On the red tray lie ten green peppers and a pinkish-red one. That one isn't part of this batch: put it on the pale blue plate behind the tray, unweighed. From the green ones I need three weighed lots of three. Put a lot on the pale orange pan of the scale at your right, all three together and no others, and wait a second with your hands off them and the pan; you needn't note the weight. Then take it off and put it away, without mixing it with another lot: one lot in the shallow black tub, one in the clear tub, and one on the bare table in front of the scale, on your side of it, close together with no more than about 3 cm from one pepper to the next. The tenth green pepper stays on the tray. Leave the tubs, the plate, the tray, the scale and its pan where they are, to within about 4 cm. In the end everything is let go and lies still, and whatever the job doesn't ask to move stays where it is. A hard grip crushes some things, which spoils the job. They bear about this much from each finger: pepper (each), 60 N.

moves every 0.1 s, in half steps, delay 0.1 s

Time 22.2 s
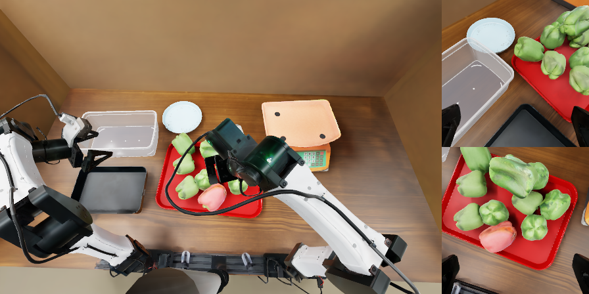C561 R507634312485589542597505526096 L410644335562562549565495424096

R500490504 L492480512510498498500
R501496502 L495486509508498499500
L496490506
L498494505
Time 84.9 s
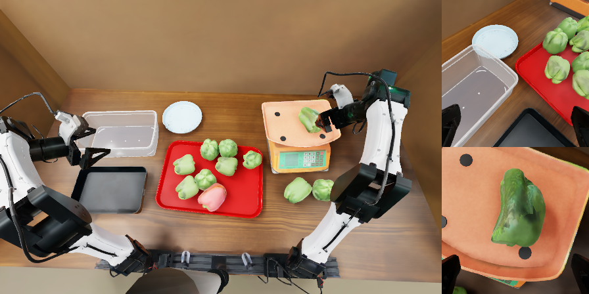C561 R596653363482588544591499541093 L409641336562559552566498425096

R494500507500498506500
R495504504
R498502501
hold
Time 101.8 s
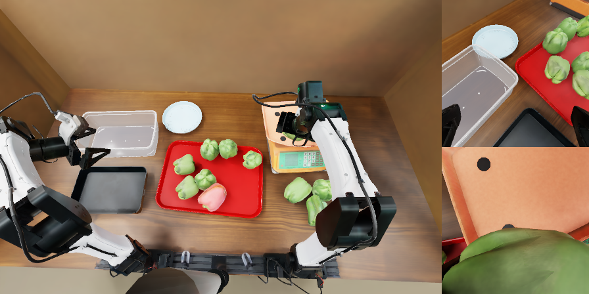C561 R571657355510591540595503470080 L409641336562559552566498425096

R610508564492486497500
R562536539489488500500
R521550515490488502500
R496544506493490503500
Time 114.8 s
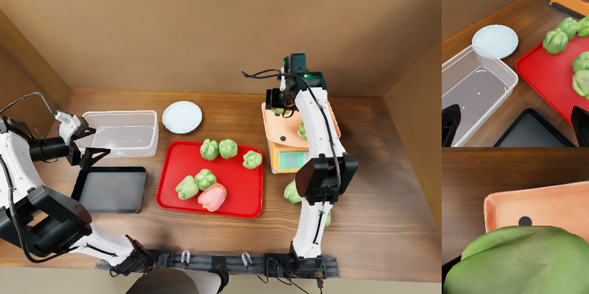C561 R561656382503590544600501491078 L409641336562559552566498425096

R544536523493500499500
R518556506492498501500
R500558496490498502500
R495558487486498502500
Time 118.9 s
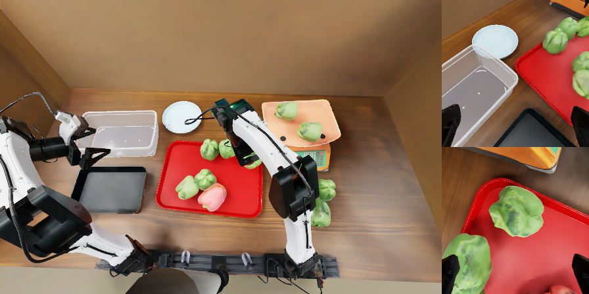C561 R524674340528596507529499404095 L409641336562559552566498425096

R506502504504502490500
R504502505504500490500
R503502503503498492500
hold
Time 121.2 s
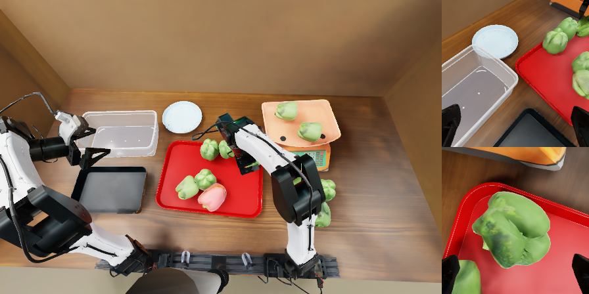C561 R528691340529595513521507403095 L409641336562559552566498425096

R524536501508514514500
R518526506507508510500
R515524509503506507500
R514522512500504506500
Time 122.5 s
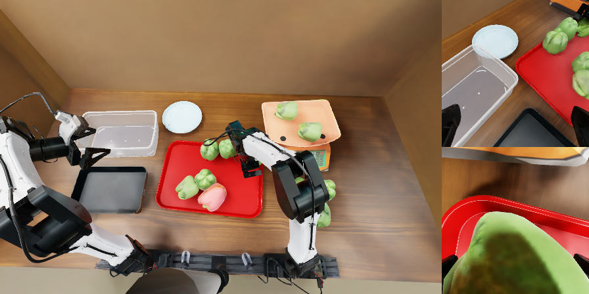C561 R532702342526595515514512402095 L409641336562559552566498425096

R496498506
R496498506
R498498505
R498496505
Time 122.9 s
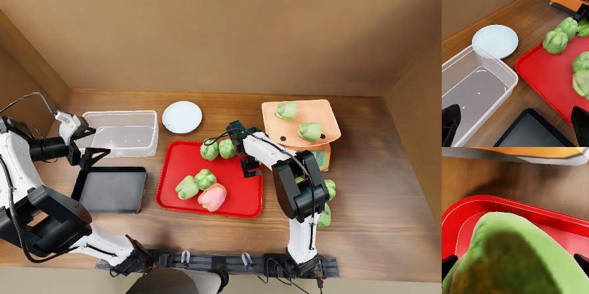C561 R532702342525596515515511402095 L409641336562559552566498425096

R498496505
R498496505
R500496504
R499496503
hold
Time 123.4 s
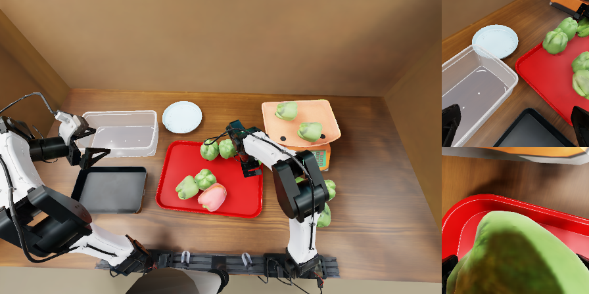C561 R532701343525596515514512402095 L409641336562559552566498425096

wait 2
R500498500500500500494
R500500500500500500494
R500500500500500500488
R500500500500500500488
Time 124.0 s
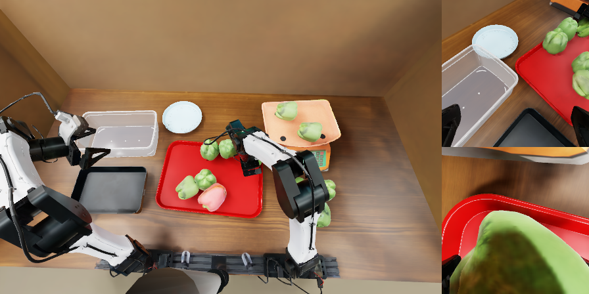C561 R532701343525596516514512402085 L409641336562559552566498425096

R500500500500500500488
R501500497500500500488
R501500497500500500488
R502500499500500500488
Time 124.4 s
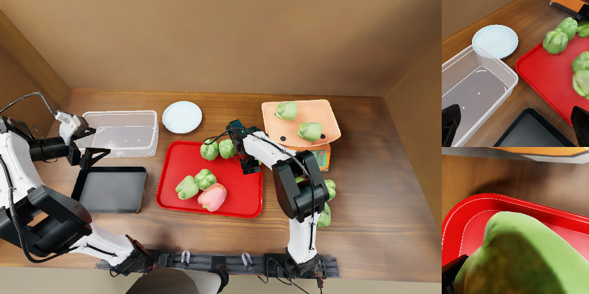C561 R532701343524596516514512402076 L409641336562559552566498425096

R502500499500500500494
R502500499500500500494
R506482498504500500494
R507464495508500503504
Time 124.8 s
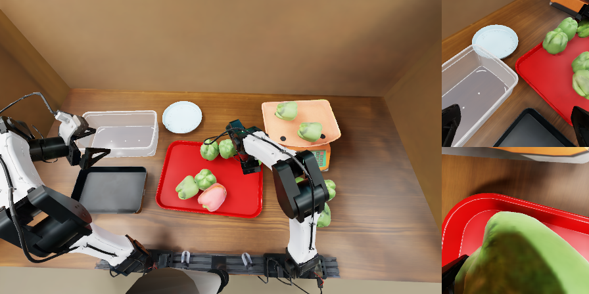C561 R532701343524596516514512402076 L409641336562559552566498425096

R508430499517500504500
R510398502525500507500
R508354514528492505500
R512332519525484502500
R518316521526476500500
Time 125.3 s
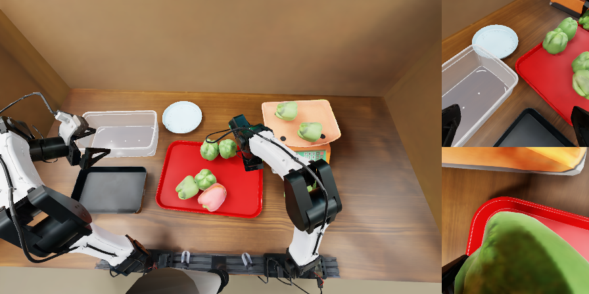C561 R533686343521595523516520403076 L409641336562559552566498425096

R519300529530472500500
R542304539528470495500
R562316554526470489500
R596380577510468483500
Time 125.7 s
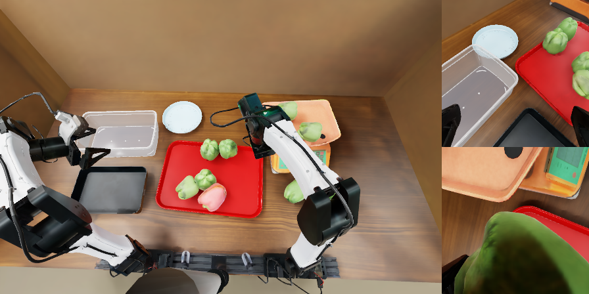C561 R539658349518592536527530409076 L409641336562559552566498425096

R616438590495468478500
R606512586475466478500
R584558571464466481500
R542576539463468490500
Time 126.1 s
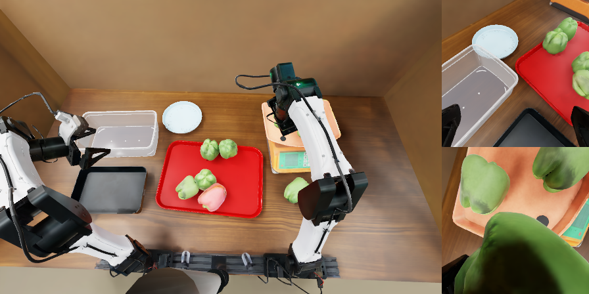C561 R559655362524593529539518410076 L409641336562559552566498425096

R516576517470474495500
R499562498478482500500
R495554493486488502500
R498546494487494501500
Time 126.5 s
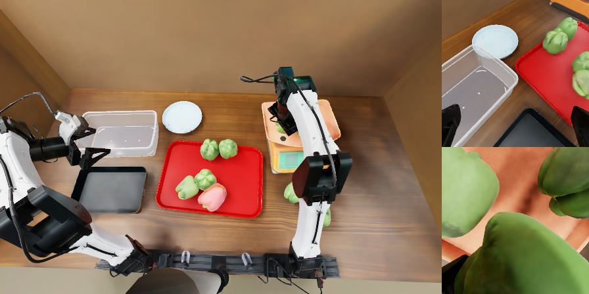C561 R561666365523596519548506413076 L409641336562559552566498425096

R500548496485496500500
R501542497487498501500
R499534498489498500500
R499516498
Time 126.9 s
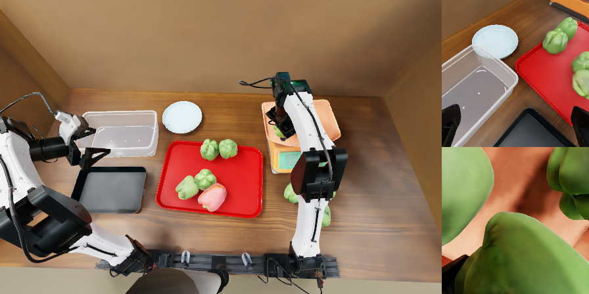C561 R561673364522597513549500413076 L409641336562559552566498425096

R499506498
hold
hold
hold
R498500501500500500521
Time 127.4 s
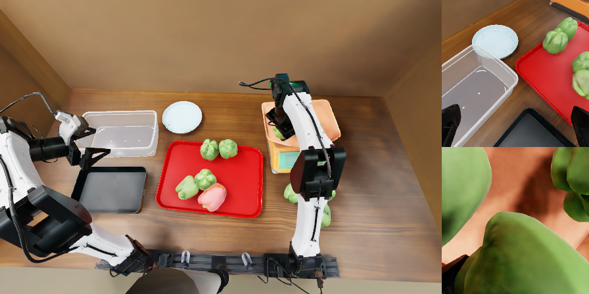C561 R561674364522597512550499413076 L409641336562559552566498425096

R498500501500500500521
R498498501500500500512
hold
hold
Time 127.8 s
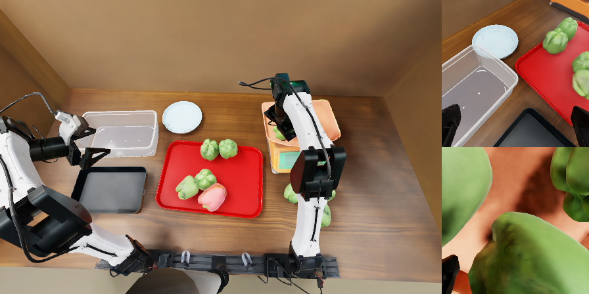C561 R561674364522597512550500413095 L409641336562559552566498425096

R500504500
R499482498504500500500 L523502499498502501500
R500458496511500500500 L549506497494502502500
R502418495522500500500 L582508500491502504500
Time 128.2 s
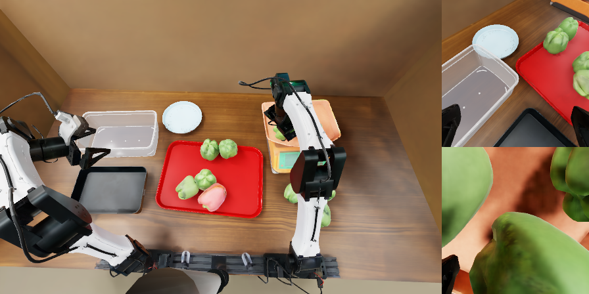C561 R561674364522597512550500413095 L411642337562559552565498424096

R502378495530500500500 L609504502487502505500
R506328484544486505500 L630504506483498505500
R511296476553472508500 L643512509476494506500
R528294453559456506500 L653518511474490505500
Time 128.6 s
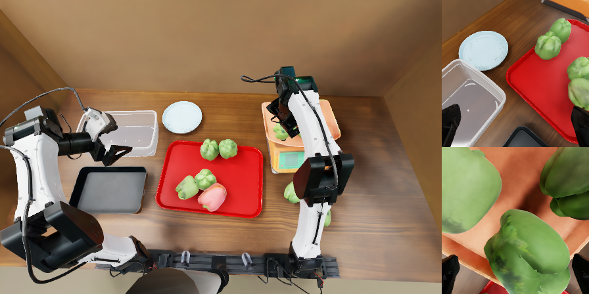C561 R561655364519594529553515417095 L432642340561563548560503420096

R542316435556446500500 L651524512471484504500
R557368404547442489500 L645526510472480505500
R566406389539440479500 L642528512474478506500
R574444371531440470500 L640526512480478509500
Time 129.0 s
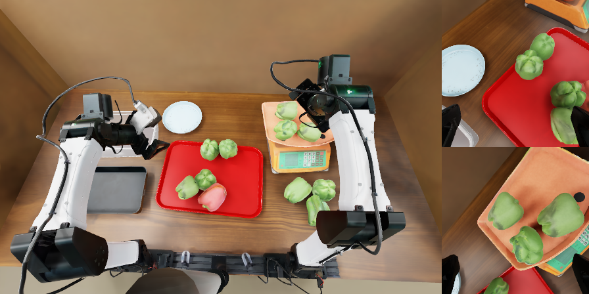C561 R574628352512578561570537439095 L461644343560569541557500418096

R576458368530440463500 L637526516484476509500
R572480363527440456500 L635528521486476508500
R567492365526440450500 L634532528486476508500
R555522373522442449500 L637524537492476508500
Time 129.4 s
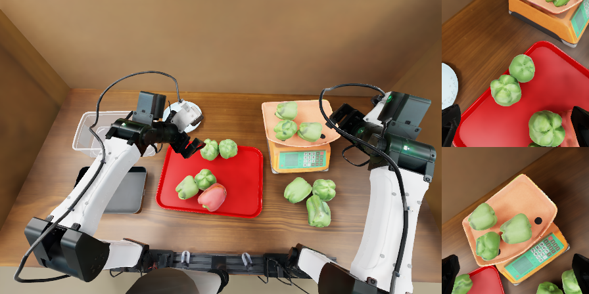C561 R594623329515565574586528457095 L488648343557573537558497419096

R546544383518442449500 L640506543502478506500
R527566410513444458500 L644500543507480501500
R515572437510448463500 L645500545509480501500
R505562461511454469500 L648502546508482499500
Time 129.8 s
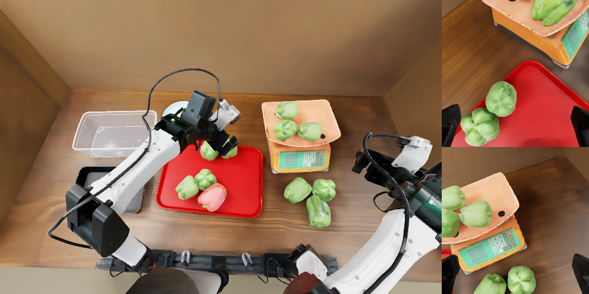C561 R607633310516560579595512472095 L514650347555574539560498420096

R505550472512462473500 L650502547509482496500
R495524487513472479500 L633500543510484493500
R484512498510478487500 L618500537510486493500
R478504505508484494500 L591496531508486494500
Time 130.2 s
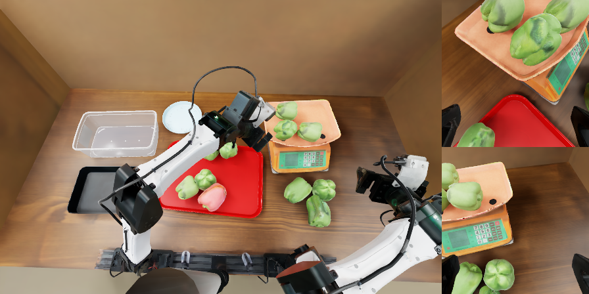C561 R609638306513556582599501484095 L539652352556571542561499421096

R482504503506490500500 L575494529508488494500
R484506503507492501500 L556496520508490494500
R484506503505494502500 L545500514507492495500
R487502501504496500500 L530500509506492498500
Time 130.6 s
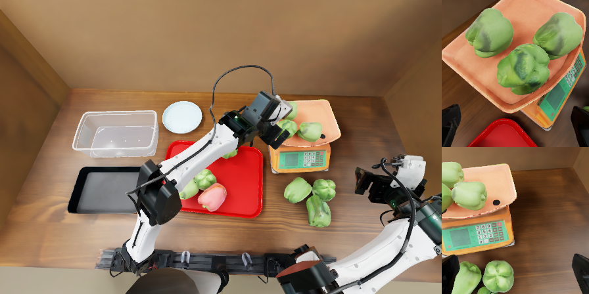C561 R608639307510555583599501487095 L549652354558568545563499422096

R491498499 L520496511504492498500
R494496500 L511496511504494500500
L507496510504494500500
L504502509504494500500
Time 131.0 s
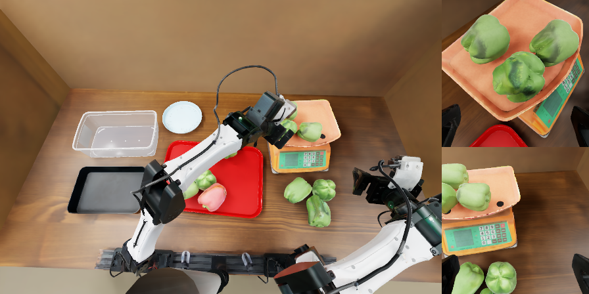C561 R607638307509553584599500489095 L551652354558567546563498422096

L504502509503494501500
L505504507
L506504504
hold
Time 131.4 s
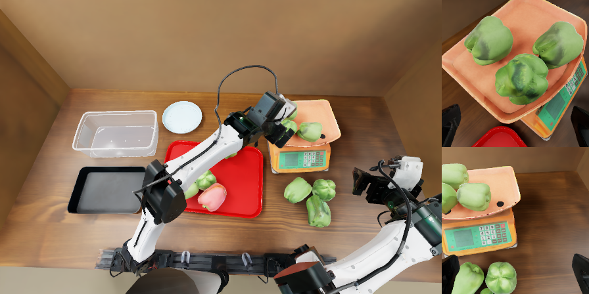C561 R607639307509553584599500489095 L551652355557567548565499424096

hold
L500496500
hold
hold
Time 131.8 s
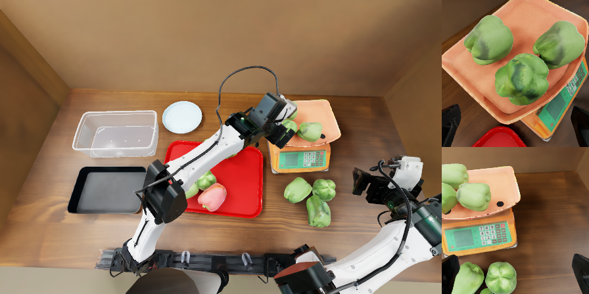C561 R607639307509553584599500489095 L551652355556567548565500424096

hold
hold
hold
hold
hold
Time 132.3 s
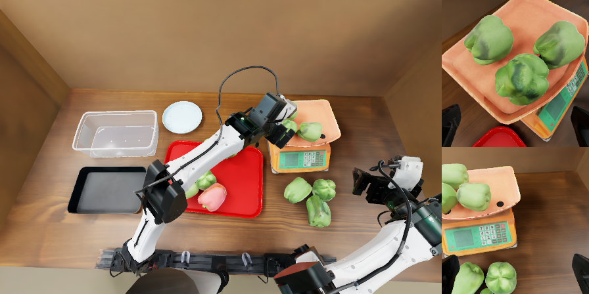C561 R607639307509553584599500489095 L551652355556567548565500424096

hold
hold
hold
hold
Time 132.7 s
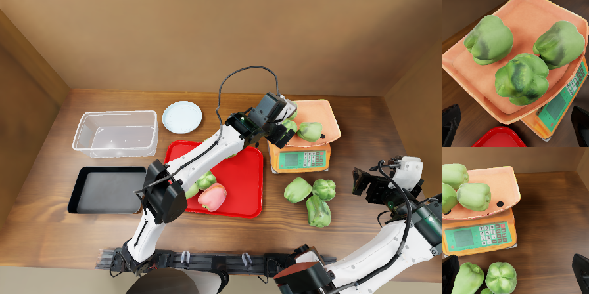C561 R607639307509553584599501488095 L551652355556567548565500424096

hold
hold
L517516510
L537532521
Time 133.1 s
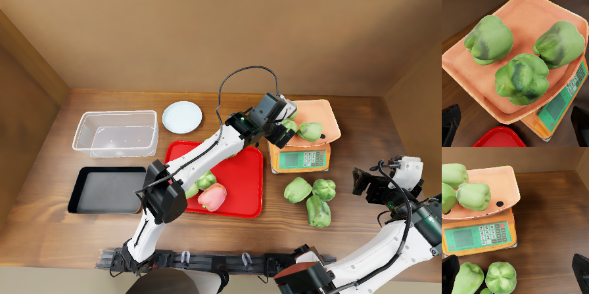C561 R607639306510554584599501488095 L552652356557567548565500424096

L551554528
L553574528
L546580526
L541572530
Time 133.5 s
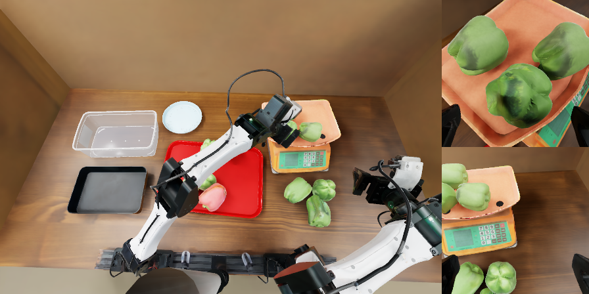C561 R607639306510554584599500488095 L560662360557567548565499424096

L534560529
L529552527
L522542521
L516536517
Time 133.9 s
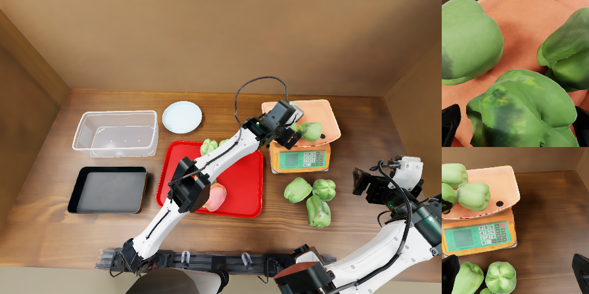C561 R607639306510554584599500488095 L565671364557567547565499424096

L509522511
L505512507
L502506506
L504504505
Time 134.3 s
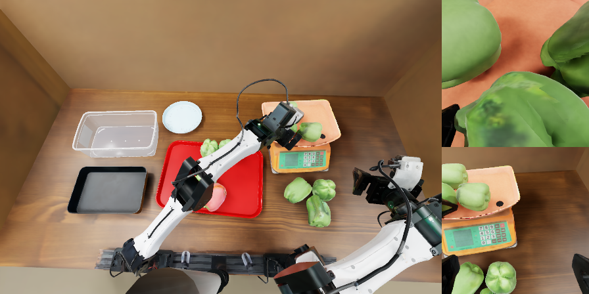C561 R607639306510554584599500488095 L566673365557567548565499424096

L502508504
L501510502
L498508501
hold
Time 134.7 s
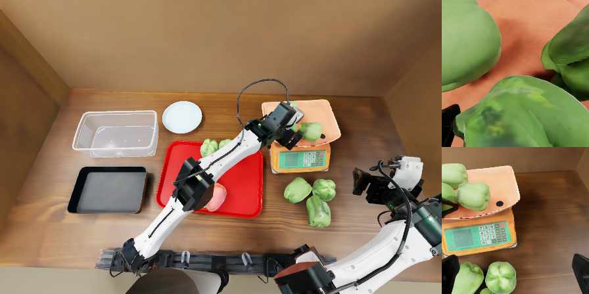C561 R607639306510554584599500488095 L566674365557567548565499424096

hold
hold
L500500500502500499494
L500500500502500499494
L497506497499500503488
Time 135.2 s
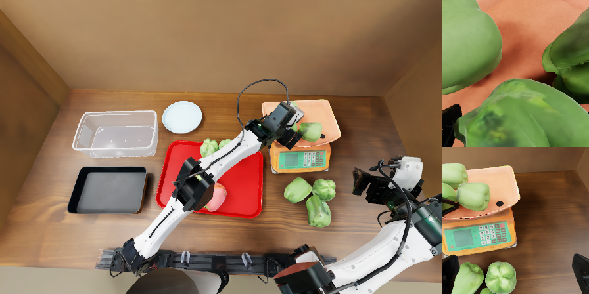C561 R607639306510554584599500488095 L567673366558565549565500424091

L495508493497500503488
L496506495499500503488
L497506493499502503488
L497506493498502501488
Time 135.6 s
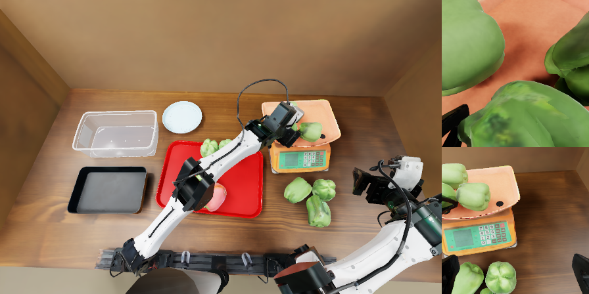C561 R607639306510554584599500488095 L566674366557565550566500425081

L497506493496502502488
L498506494497502503504
L498504494
L497482497502500499500
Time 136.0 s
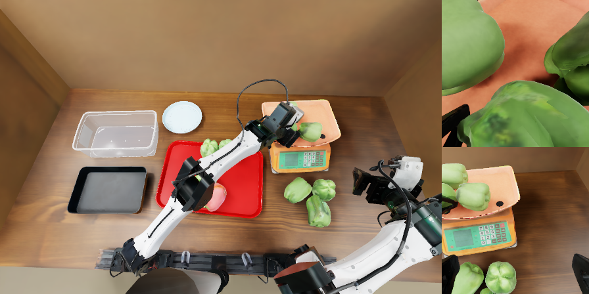C561 R607639306510554584599500488095 L566674366557565550566500425080

L496464495503500497500
L495432498508500492500
L496398500510500487500
L484358494515496483500
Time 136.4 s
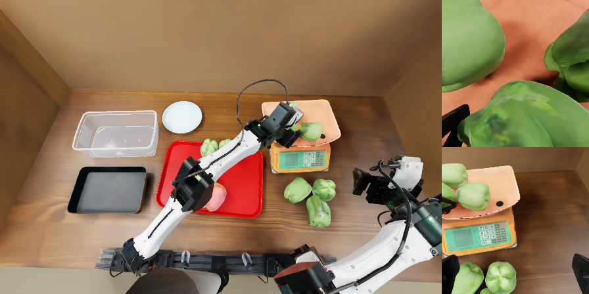C561 R607639306510554584599500488095 L565673366556566550566501425080

L475316491520492474500
L466310491522492471500
L461314495524490468500
L453346496523490473500
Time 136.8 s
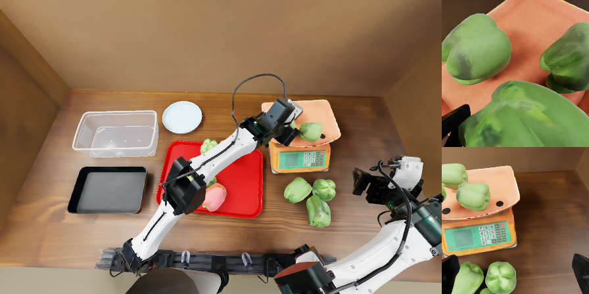C561 R607639306510554584599500488095 L561659362558562553567500426079

L442380501518488477500
L428408500516486482500
L418416500515484483500
L396422501516482482500
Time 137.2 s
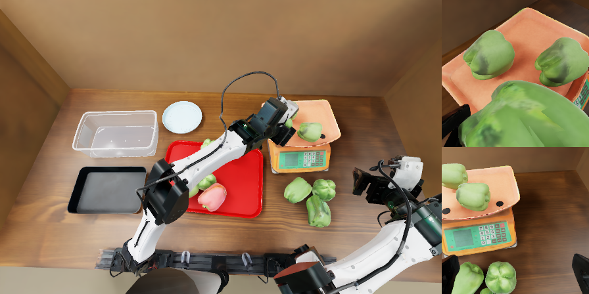C561 R607639306510554584599500488095 L553655357559559555569500427079

L380422503517478480500
L360432498518476481500
L349442492516476482500
L339452488517476484500
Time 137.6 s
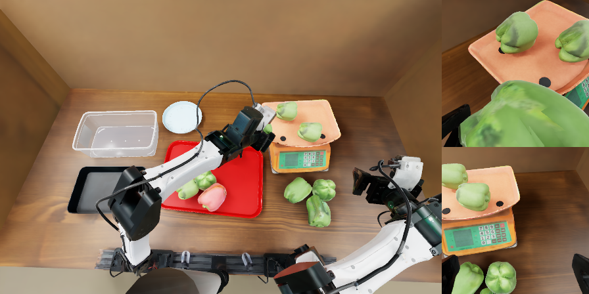C561 R607639306510554584599500488095 L532655353556556562574499433079

L335458485517476484500
L334462483520476485500
L337466480522478486500
L339470479519478490500
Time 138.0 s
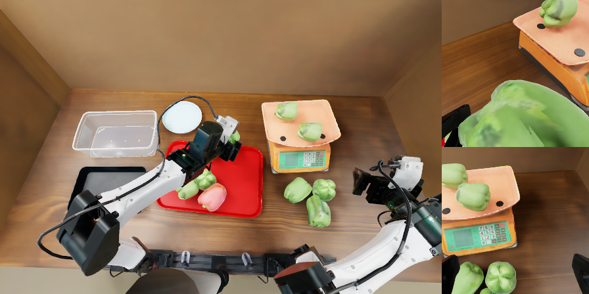C561 R607639306510554584599500488095 L503658347548552571583499444079

L341472478518480492500
L345472479517484495500
L347474478519486499500
L350478474520488500500
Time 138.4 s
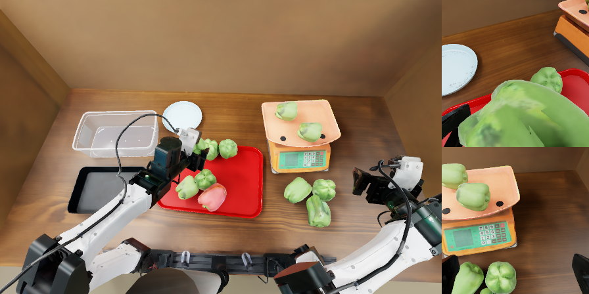C561 R607639306510554584599500488095 L474661341538551578590500456079

L350484470519488503500
L352486469518490506500
L357486469517494508500
L359486470518496512500
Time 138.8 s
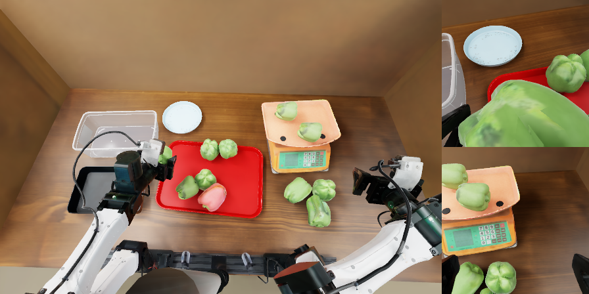C561 R607639306510554584599500488095 L445666335524551582596502471079

L363488469517498515500
L371504468513502514500
L376520470511504515500
L409554475502506510500
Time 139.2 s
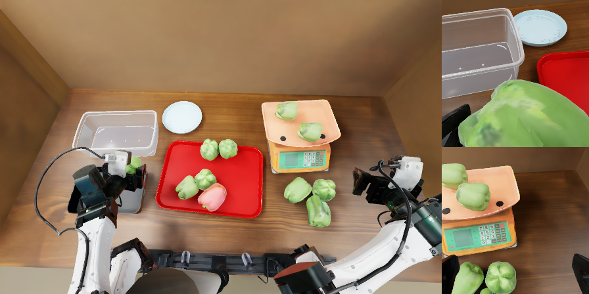C561 R607639306510554584599500488095 L419672328512553584598504483079

L435582480496506506500
L468580492494506502500
L480572500492506501500
L486552508494506502500
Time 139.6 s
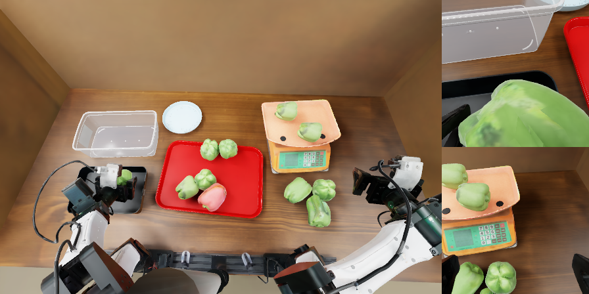C561 R607639306510554584599500488095 L413690323514561578599499483079

L480542515497504503500
L477528518500502504500
L477522518500500504500
L477512518502500504500
